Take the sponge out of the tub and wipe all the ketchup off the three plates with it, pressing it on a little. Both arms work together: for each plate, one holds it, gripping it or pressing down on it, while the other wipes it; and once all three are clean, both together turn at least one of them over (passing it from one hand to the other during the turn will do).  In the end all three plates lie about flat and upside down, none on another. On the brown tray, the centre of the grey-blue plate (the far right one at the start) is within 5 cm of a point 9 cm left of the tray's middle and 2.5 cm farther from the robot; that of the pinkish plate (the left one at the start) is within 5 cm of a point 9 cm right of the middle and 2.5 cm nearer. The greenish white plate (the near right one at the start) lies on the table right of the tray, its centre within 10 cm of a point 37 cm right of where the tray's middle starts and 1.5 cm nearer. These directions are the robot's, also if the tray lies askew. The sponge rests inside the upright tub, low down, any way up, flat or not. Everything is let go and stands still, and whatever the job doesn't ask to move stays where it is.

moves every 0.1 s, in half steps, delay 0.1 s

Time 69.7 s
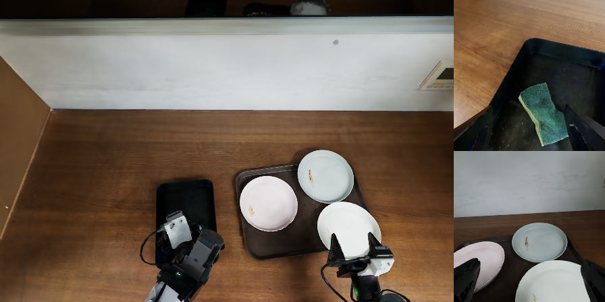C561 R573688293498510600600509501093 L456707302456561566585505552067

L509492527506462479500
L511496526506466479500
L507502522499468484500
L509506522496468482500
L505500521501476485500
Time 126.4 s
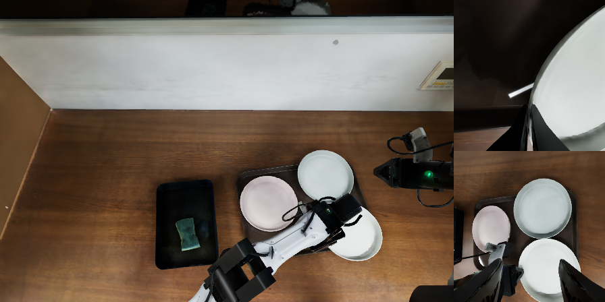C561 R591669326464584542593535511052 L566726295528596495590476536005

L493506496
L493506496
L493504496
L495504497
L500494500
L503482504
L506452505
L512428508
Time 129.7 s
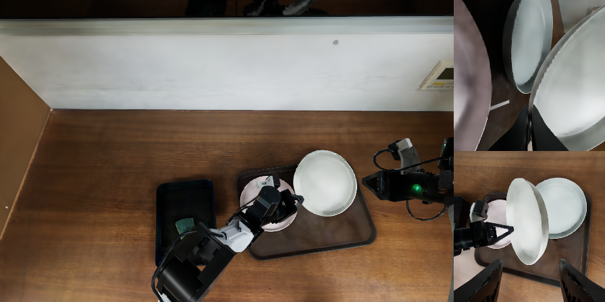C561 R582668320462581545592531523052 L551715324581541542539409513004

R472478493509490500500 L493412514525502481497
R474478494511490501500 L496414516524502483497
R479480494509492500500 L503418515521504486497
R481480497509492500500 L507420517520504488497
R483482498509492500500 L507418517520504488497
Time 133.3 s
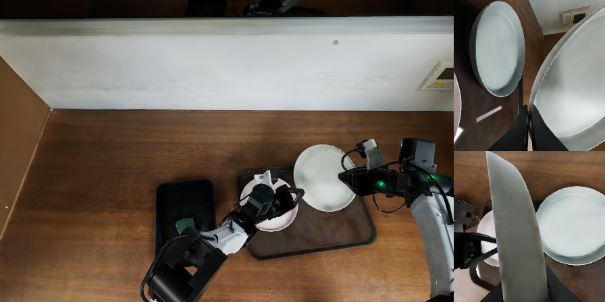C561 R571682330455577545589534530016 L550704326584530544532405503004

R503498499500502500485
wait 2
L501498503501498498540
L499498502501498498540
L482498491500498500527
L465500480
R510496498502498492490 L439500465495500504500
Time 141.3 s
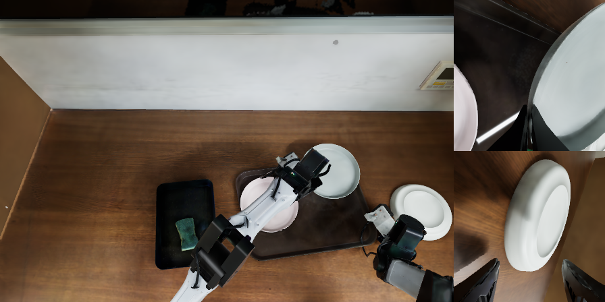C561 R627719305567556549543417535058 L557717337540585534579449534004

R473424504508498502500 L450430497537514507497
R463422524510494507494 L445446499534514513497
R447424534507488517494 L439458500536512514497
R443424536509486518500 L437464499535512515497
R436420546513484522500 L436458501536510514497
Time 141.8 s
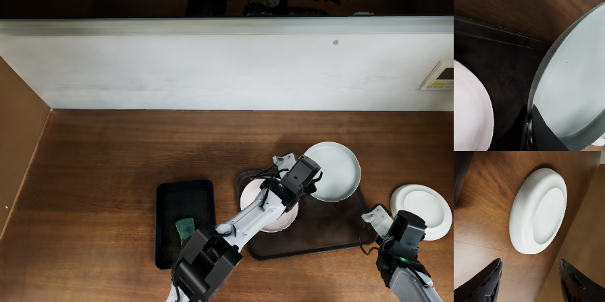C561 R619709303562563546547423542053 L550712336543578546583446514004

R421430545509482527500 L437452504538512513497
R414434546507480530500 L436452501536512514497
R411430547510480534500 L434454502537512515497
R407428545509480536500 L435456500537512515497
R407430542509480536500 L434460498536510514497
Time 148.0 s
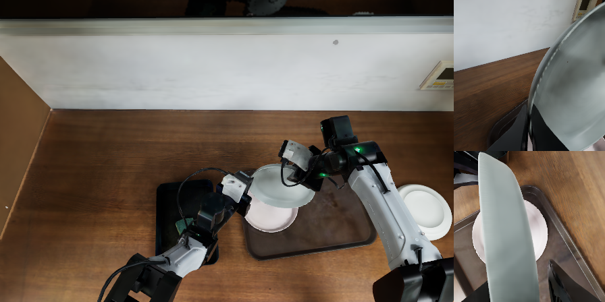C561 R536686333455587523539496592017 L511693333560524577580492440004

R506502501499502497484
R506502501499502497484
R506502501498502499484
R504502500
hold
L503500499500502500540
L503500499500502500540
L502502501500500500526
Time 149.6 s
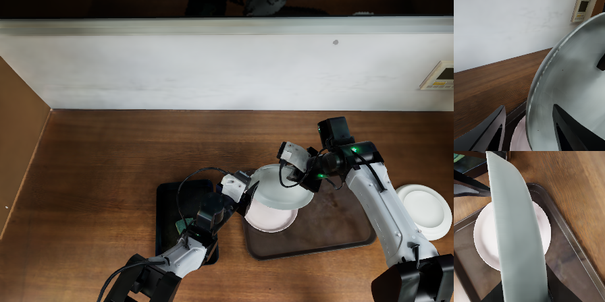C561 R537687332456587521540497592016 L511693333561523576579491439045

R501490503504500500490 L457486444
R500490504 L460484455
R502486510509498496490 L472496459495502511500
R505482516514498494490 L482514455488506519500
R507480522519496489490 L502518456489508530500
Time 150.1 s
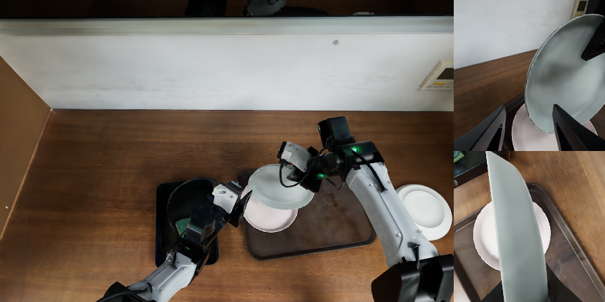C561 R537687333457587523540496592016 L505692323559529575580492440045

R510476525522494487490 L524518467490512537500
R510472528526494484490 L537522476488514546500
R510468530527494482490 L540504491495512545500
R509468527527494482490 L542492497500510545483
R508464529527494482490 L539500498497510546483
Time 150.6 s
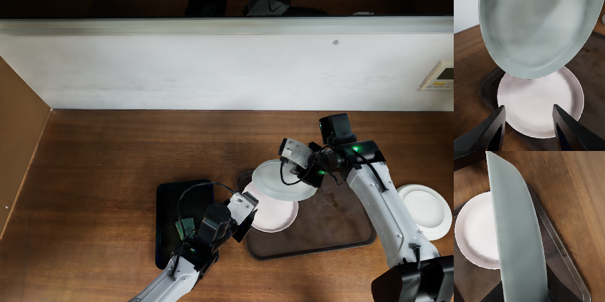C561 R540685338464588531537483591016 L512699314555556562573503432037

R508462529527492482490 L538510499494508546492
R508460529529492483490 L537520499493508548500
R506462528529492483490 L538520497493510548500
R505462525527492482490 L538520497492510547500
R504462522528492481490 L538520497492510547500
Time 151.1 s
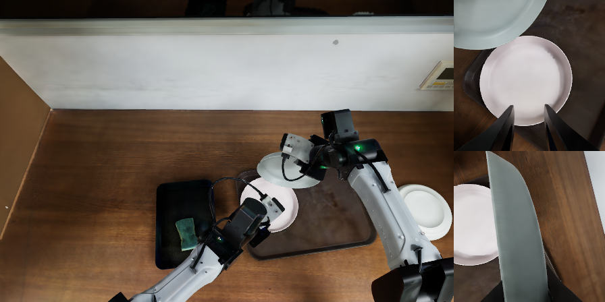C561 R543682343470586541532469589016 L520704308539578549562517424029

R503458524530492481490 L539520498492510547500
R502458523530492481490 L540520496492510547500
R501460521527492482490 L540520496492510546500
R502464519525492481490 L540522496491510545500
R501468516523494482490 L535520498492510541500
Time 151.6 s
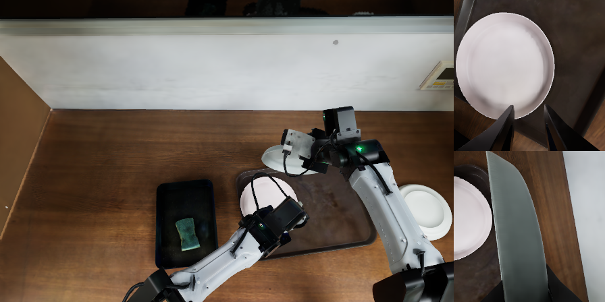C561 R545678349477582553526453584016 L528709303514592535548525416029

R499472511519494485490 L529516504496506529500
R498472508518494487490 L523514503498506526500
R496474507517496489490 L519512503497504523500
R495476504514496489490 L518514500497504523500
R495480502512496490490 L517514502498504521500
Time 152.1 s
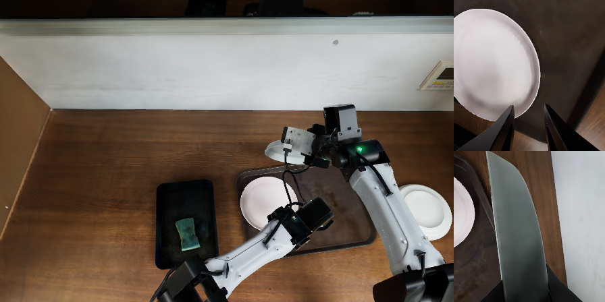C561 R546675352480578559521445581016 L533712302500595530539528412029

R493484501512496490490 L515514501498504517500
R492482503512496490490 L514514503498502517500
R493484501512496490490 L511514501498502517500
R494484499511496492490 L513514502499502515500
R493486496508498493490 L508512502501502512500
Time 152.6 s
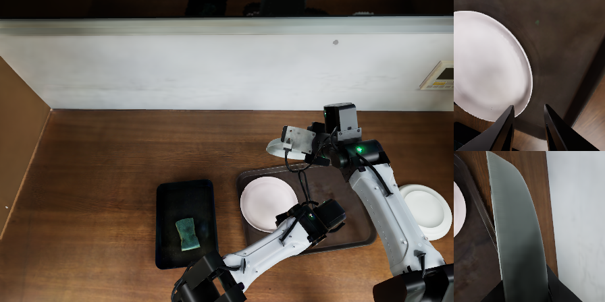C561 R547674354482576562517440578016 L535713300491596527533528410029

R493490492505498494490 L504508505501500507500
R491492491505498496490 L499506506502500505500
R491492491 L499506506502498505500
R491492491 L497508505502498505500
R492494494 L499508506502498505500
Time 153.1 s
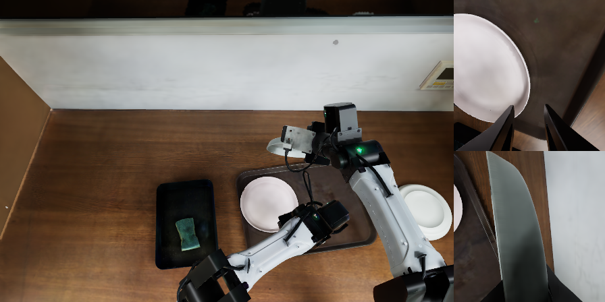C561 R546673354483575563516439577016 L536713300490596527532529410029

R496498495 L498508504
R499504497 L499504502
R500506500
hold
hold
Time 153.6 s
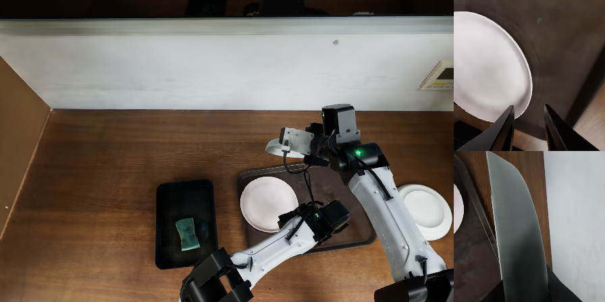C561 R546673353483575564515438577016 L536714301488595528532530410029

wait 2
L497514501
L494526504
L484550505497502501500
L475576505495502502500
L472580506493502505500
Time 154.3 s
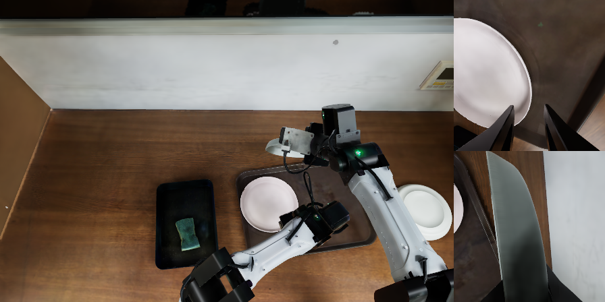C561 R545673353483575564515438577016 L537718302491595529533531411029

L474576511493502505500
L481558511493502505500
L484544505492504503500
L486530502495504502500
L487520500495502502500
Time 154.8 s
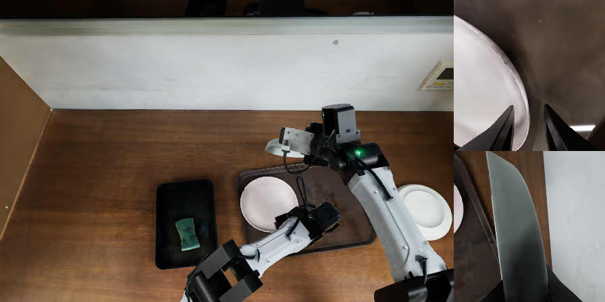C561 R545673353483575564515438577016 L536727305490595529533530411029

L485518495492502503500
L485518495492502503500
L487516495493502501500
L487514495495502502500
L487514495495502502472
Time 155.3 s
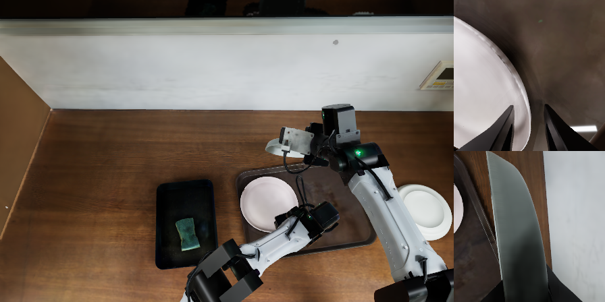C561 R545673353483575564515438577016 L534728305488595528533530410029

L493508496496502500472
L499504497498502499492
L499504497
L500504496
L500504496
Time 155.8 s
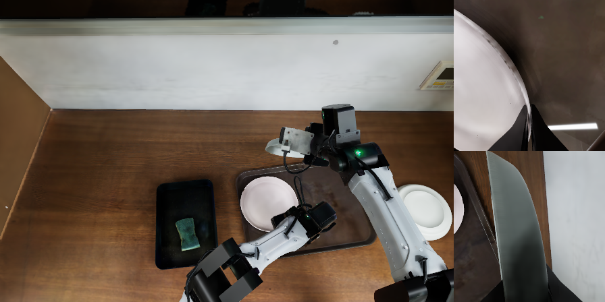C561 R545672353483575564515438577016 L534729305488595528532530410004

L500502496
hold
L505486498
L511472501
L513442505
L517416506
L521416515505498494497
L503408524515498488497
L481402528520498483497
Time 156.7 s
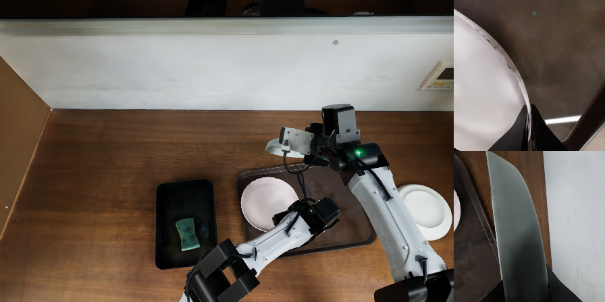C561 R545672353483575564515438577016 L534722303487597521531524408004

L469400525519498485497
L456402529526498480497
L443418527528500476497
L423428524527500478497
L445436519521500486497
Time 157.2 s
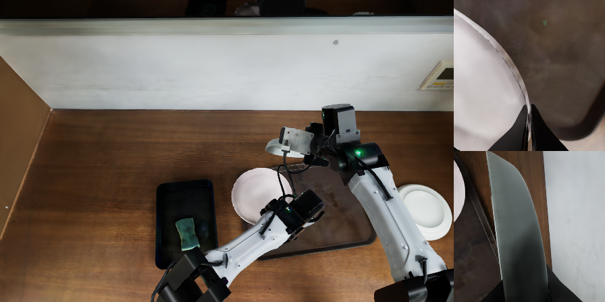C561 R545672353483575564515438577016 L523712307499595530536529411004

L447436520524500483497
L446440522529502479497
L430438523527500478497
L427430528532500473497
L430432527533502470497
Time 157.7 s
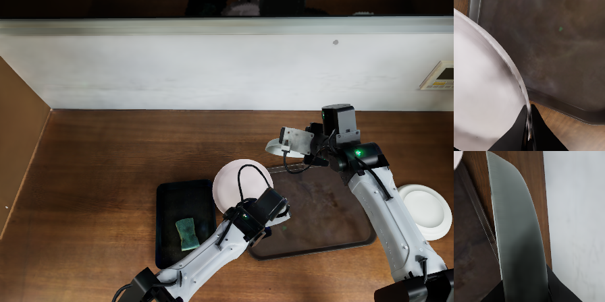C561 R545672353483575564515438577016 L510706311513589544542535416004

L443442518527504478497
L446444517528504476497
L448444523533504470497
L441444524536504465497
R498500499 L447444525536504465497
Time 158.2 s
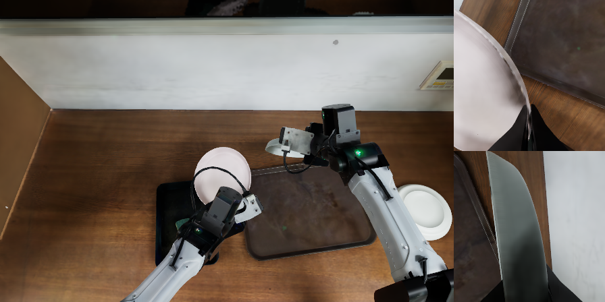C561 R545672353483575564515438577016 L495700317529574561551541425004

R484514501507500495490 L462452521534506464497
R470530501514500489490 L473456518533508463497
R460558482518502482490 L486462515530508464497
R457570465521504477490 L494464512529508465497
R473550464520506479490 L503468508523508472497
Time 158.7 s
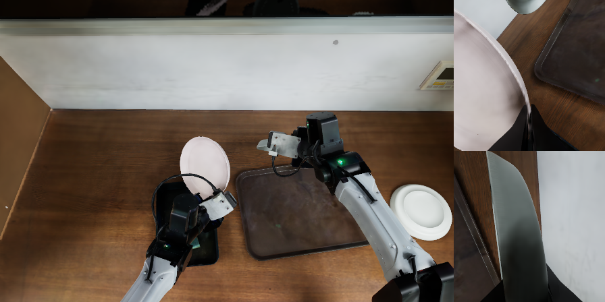C561 R536680355485567573510427568016 L487695323545549575561545435004

R485540454523508481490 L506476510519506472497
R492538446528512481490 L509484513518504469497
R493536443524512479490 L507490513513502471497
R499538436521512481490 L511498510509500473497
R512530441520512483490 L514494512509500473497
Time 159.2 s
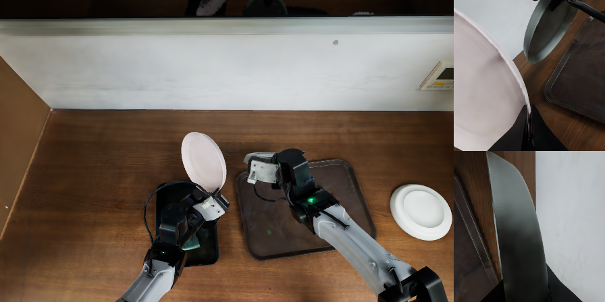C561 R527688347491552585504415553016 L488693325554528580566545440004

R518524442518512487490 L513496514507498477497
R518518451515510488490 L511498510504498479497
R517514457512510490490 L511494510503498481497
R518510469507508490490 L510490507503498486497
R519506472506508492490 L512490508502500487497
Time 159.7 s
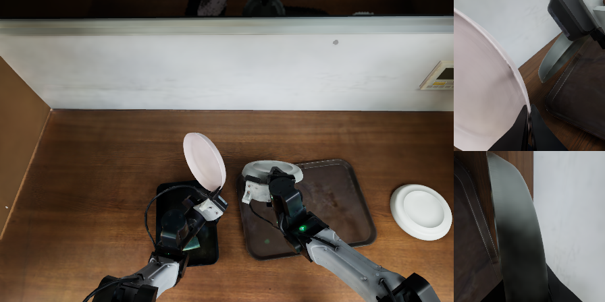C561 R527693338496543590502410544016 L489694327556517581571541442004

R518504473507506495490 L512488506503500490497
R516504472507506495490 L512488506503500490497
R516506472505506494490 L512486508504498488497
R516506472505506494490 L513486509504498488497
R516506472505504494490 L514490507503498490497
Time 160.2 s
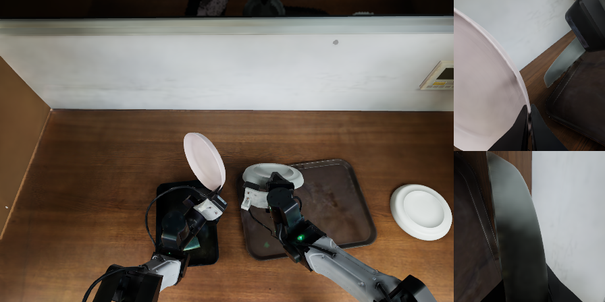C561 R527694335499539592502408539016 L490694327557513581572540443004

R516504477505504496490 L511488505502498492497
R517502484502504496490 L508488506502498492497
R515500488 L505486507501498494497
R515500488 L505486507501496494497
R514500489 L505484507501498494497
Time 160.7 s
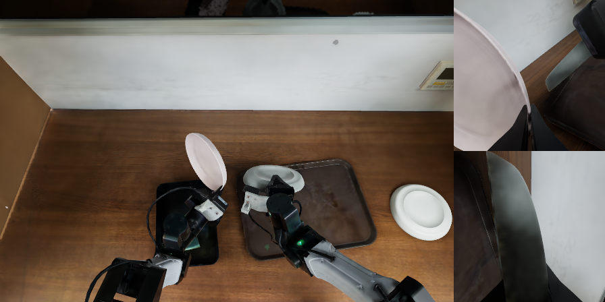C561 R527694334500538593501407538016 L490695327557512581572539443004

R513500488 L505486507
R511498492 L501486507
R507500495 L500486509
R504502497 L500486509
L500486509
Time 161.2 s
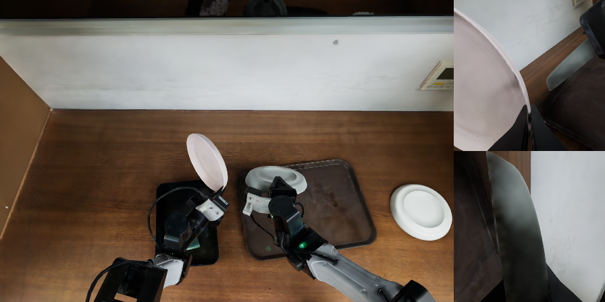C561 R529694332501537593501407537016 L491695327557512581573536443004

L501486507
L500490504
L501494503
L500494500
L500496500
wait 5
R498512499
R496524498
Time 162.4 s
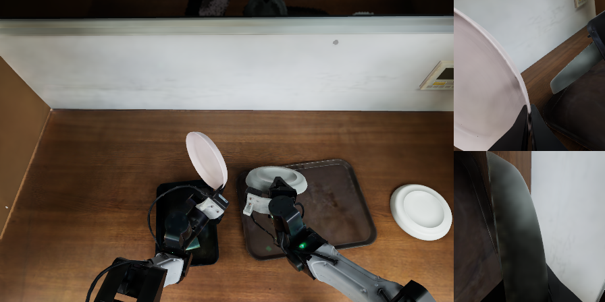C561 R529694332501537593501407537016 L491693328557511581574537443004

R494546499
R492570498496500495490
R495578497492500494490
R498570495490500493490
R501544498494500495490
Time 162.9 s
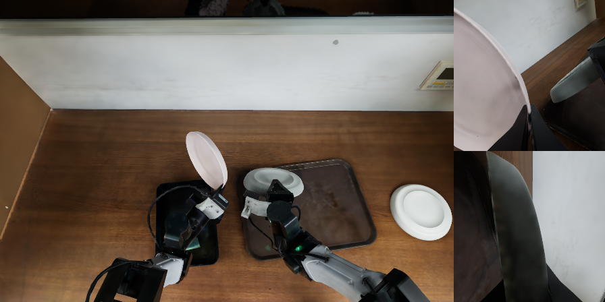C561 R528701332500535594502406535016 L491693328557510581574537444004

R500530500496500495490
R499528497493500496540
R501530494491500495540
R500536487488500496531
R501542480487502495500
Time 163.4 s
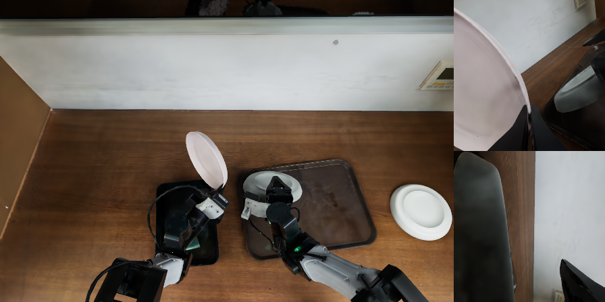C561 R527701332500535594501407535056 L491693328557510581574537444004

R501556467481502497500
R501564458479502498500
R502570452478502500500
R502570452481502502500
R504568453483504503500
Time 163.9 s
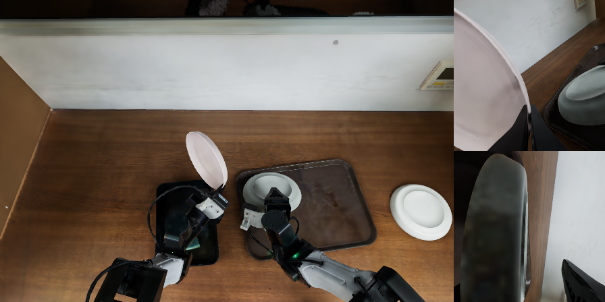C561 R527711324500546589499411546058 L491693328557510581574537444004

R504570453483504503500
R505564451486504502500
R507560447487504500500
R505542446491504500500
R505528446494506499500
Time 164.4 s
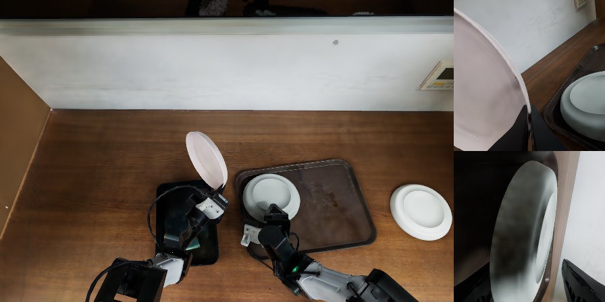C561 R527720314499552586499414552058 L491693328557510581574537444004

R505500451496506500500
R508472454499506502500
R507438470501508507500
R509424478501508507500
R505438491501508507500
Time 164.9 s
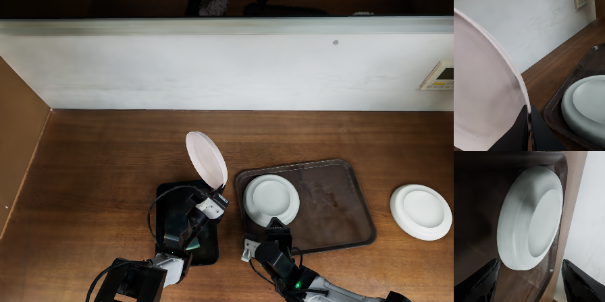C561 R529716303501556583496417556058 L491693328557510581574537444004

R498426513499512515494
R502420523492514521494
R502420526493514523500
R505416534490518533500
R513422536480522535500
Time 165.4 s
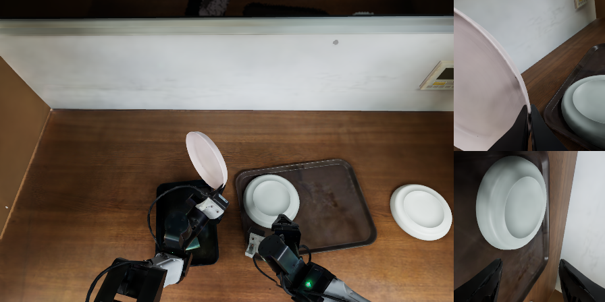C561 R531702305504559580505419559053 L491693328557510581574537444004

R509438531484518532500
R504430536483520538500 L503500499
R511432531476522539500 L507500499
R515426537475528544500 L535504493
R508430538476530546500 L563508487
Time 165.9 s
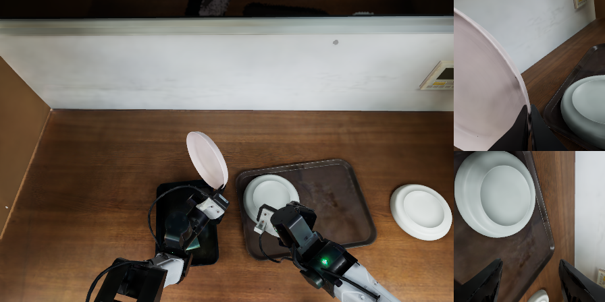C561 R538687310506571571528431567053 L493693327558510581573537443004

R499460529479522536500 L554510492
R496476525482518531500 L551520497496492500497
R501482521481516528500 L555526501496490500497
R506476523478520529500 L572528496495492502497
R503480521483516525500 L549526500493490501497
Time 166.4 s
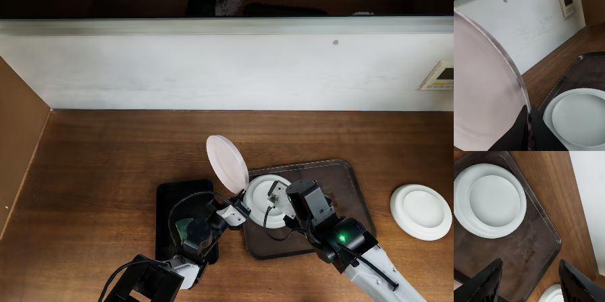C561 R541679314503578562548444568053 L509693323561508579571539441004

R500482522485516526500 L548524502493488501497
R503484520483518525500 L555526501494490499497
R508478524479522528500 L572530496493492501497
R505482521484518523500 L552530500495492502497
R503484521485518526500 L551528501495490502497
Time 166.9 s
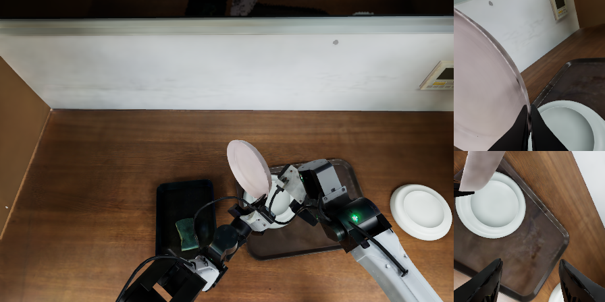C561 R544673318501583556562456565052 L524694319561508579571538441004

R503486520483518525500 L559532499495490502497
R508484524481522528500 L572530494495492502497
R503490520484518523500 L554530496495492502497
R503492520485516524500 L547532500492490503497
R503492517484516523500 L547536500492492503497
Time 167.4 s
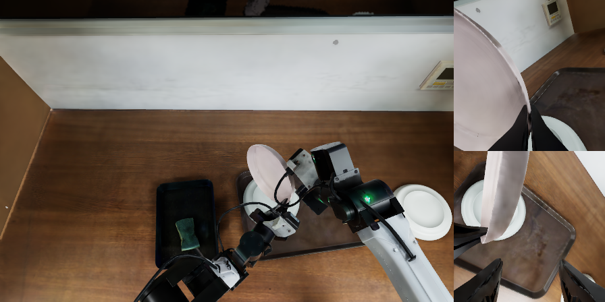C561 R546669320497587550572468561052 L537695317560506580573538443004

R504492518484516523500 L548536498494492504497
R502494519487516520500 L544536498493494505497
R499498515488514519500 L534536499493494505497
R499502511488510514500 L523532503494494504497
R499504511488508514500 L519534503494494504497
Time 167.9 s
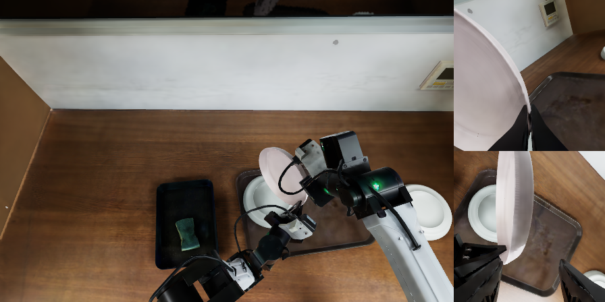C561 R547667322494589546580477556052 L546695316559506581574537444004

R501504512489508512500 L517536502493496505497
R501504512491508513500 L518536500493496505497
R501504512491508513500 L518534500493498505497
R502504510490508511500 L518534500495498506497
R501502512490508511500 L518534500495498506497
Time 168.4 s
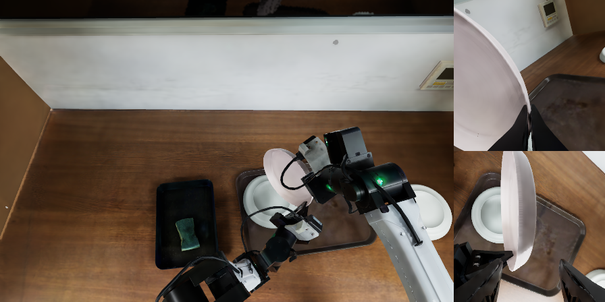C561 R548666323492589544582481554052 L549696315558506581574537444004

R499504511490506511500 L515536501495498506497
R500506509491506509500 L511536501495498506497
R499508506492504507500 L505536503495496506497
R498508508492504507500 L504534502495498506497
R498508508492502507500 L504532502495498506497
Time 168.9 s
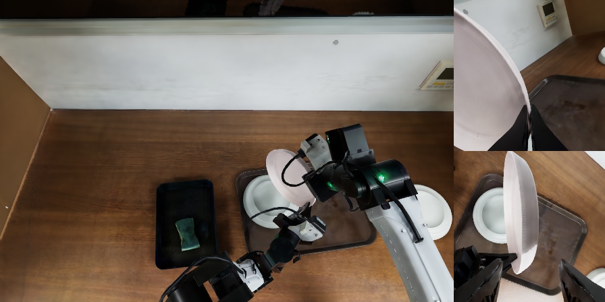C561 R548666323491590543583483552052 L551696315558506581574537444004

R499508506495502506500 L503532504493498505497
R499504502 L502528501495498506497
L500516500
L502504501
hold
